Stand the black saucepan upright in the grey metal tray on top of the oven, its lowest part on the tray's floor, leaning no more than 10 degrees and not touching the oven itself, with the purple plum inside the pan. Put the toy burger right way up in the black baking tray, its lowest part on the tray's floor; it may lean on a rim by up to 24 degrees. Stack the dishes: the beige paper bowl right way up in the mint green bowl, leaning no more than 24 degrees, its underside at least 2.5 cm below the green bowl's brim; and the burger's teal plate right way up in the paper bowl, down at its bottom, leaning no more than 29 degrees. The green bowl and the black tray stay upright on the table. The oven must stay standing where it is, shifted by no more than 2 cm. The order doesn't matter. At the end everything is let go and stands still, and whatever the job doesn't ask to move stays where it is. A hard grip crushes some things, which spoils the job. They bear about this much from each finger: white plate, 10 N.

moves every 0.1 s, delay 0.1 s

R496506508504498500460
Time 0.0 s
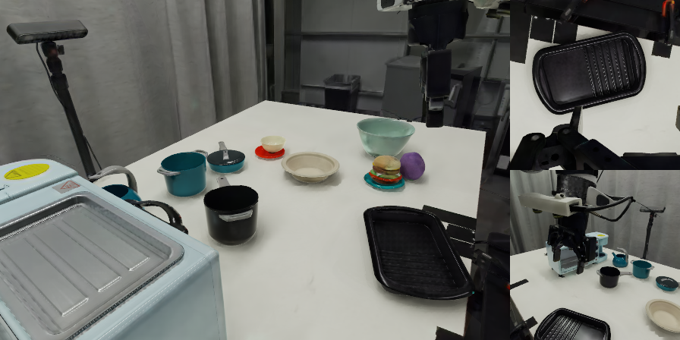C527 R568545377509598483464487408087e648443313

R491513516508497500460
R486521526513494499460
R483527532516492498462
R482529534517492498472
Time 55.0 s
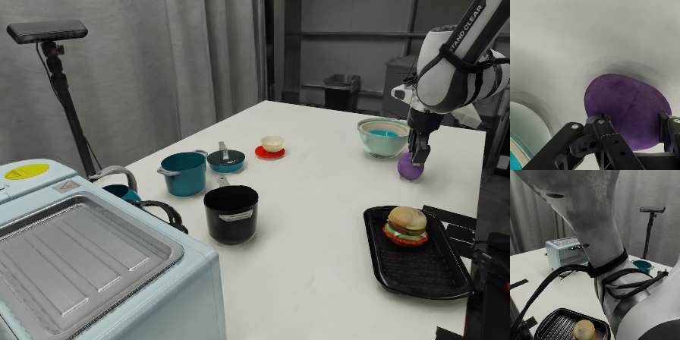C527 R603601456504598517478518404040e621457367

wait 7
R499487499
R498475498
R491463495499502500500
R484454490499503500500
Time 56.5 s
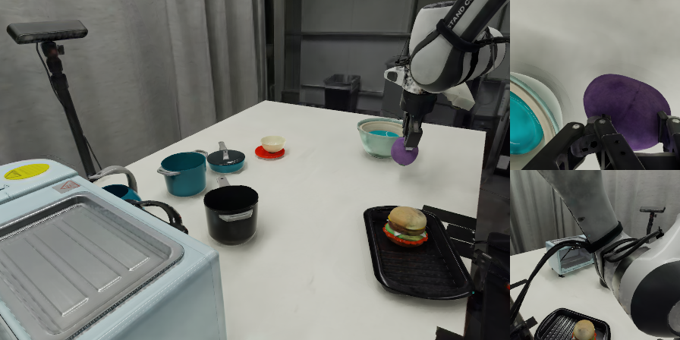C527 R595589455505598518473519406039e620452359

R460475469496510502500
R461476469497510502500
R461477469497510502500
R460478469496510502500
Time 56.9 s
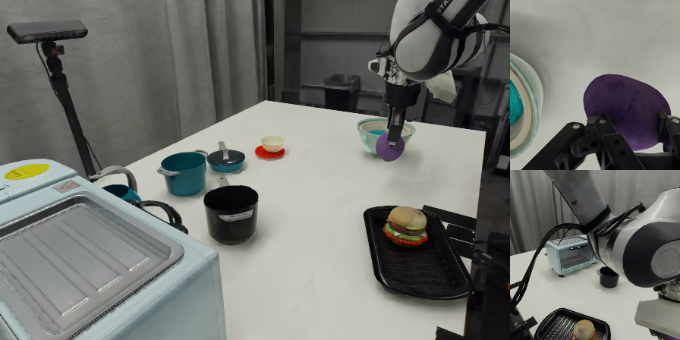C527 R582583449506599516464517408039e617449354

R460479469496510502500
R459480470496510502500
R458482472496510502500
R458483473496510502500
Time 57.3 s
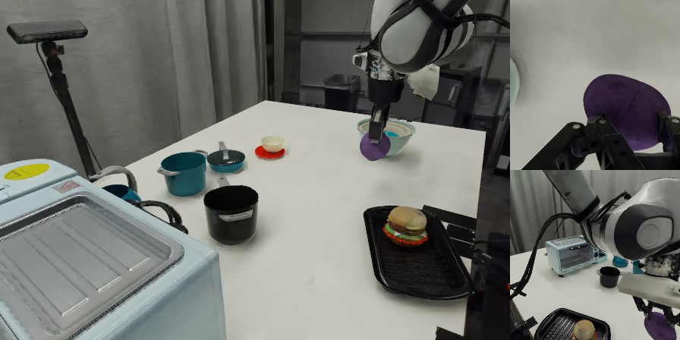C527 R570579442506599514456515412039e615448350

R457485473496511502500
R457487473496511502500
R457489473496511502500
R456491474496510502500
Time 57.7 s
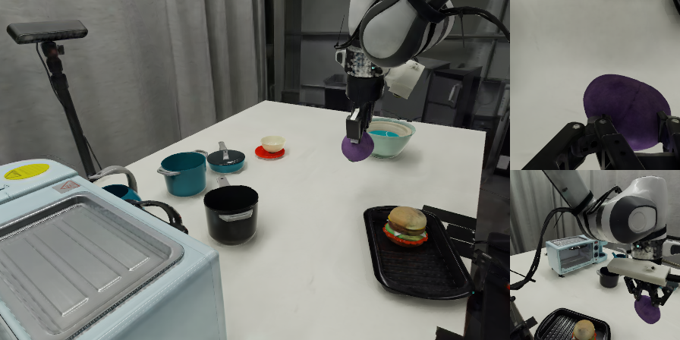C527 R557577435505599512447513416039e613448348

R456493474496510502500
R455495475495510502500
R454498475495511502500
R453500476495511502500
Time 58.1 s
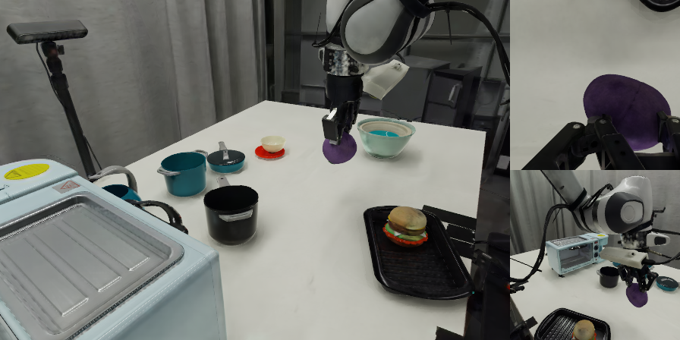C527 R544575428504599511439512422039e610448347

R453501476495510502500
R453501476494510501500
R453500476494510501500
R453500477494510501500
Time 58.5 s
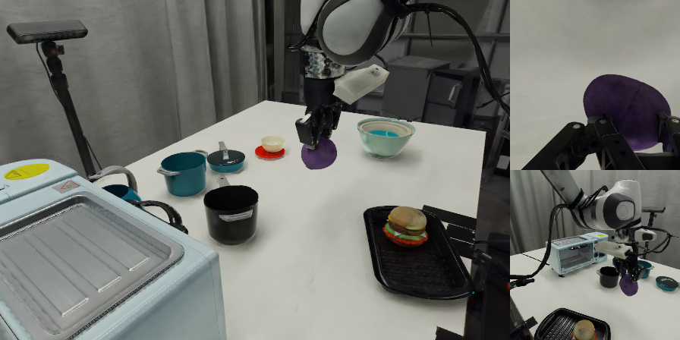C527 R531575422504599509432509428039e606450348

R452500476495511501500
R452500476495511501500
R452500476494510501500
R452500476494510501500
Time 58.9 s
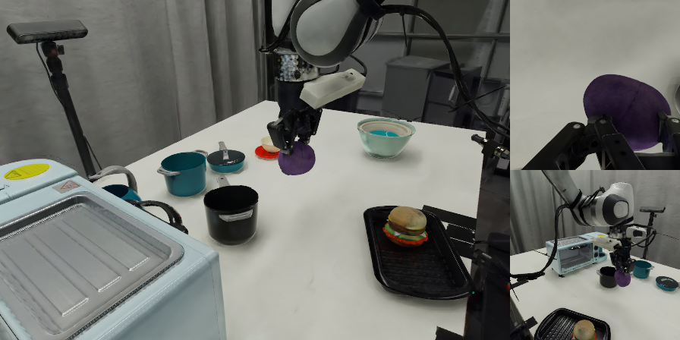C527 R518575416503600508424507435038e601452349

R452500476494510501500
R452500476494510501500
R452500475494510501500
R454500476494510501500
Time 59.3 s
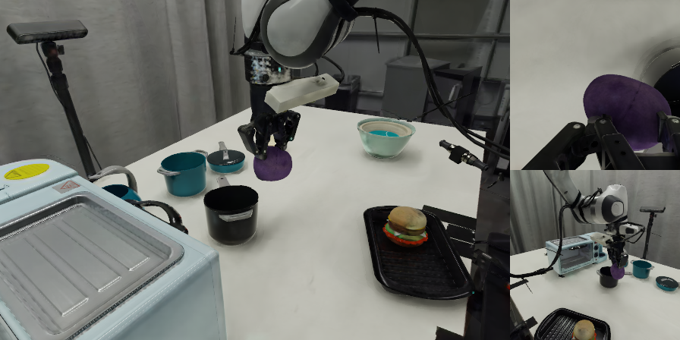C527 R505575410502600506418505442038e595455350

R459500478494509501500
R465501481494507501500
R476500486495505500500
R481500488495504500500
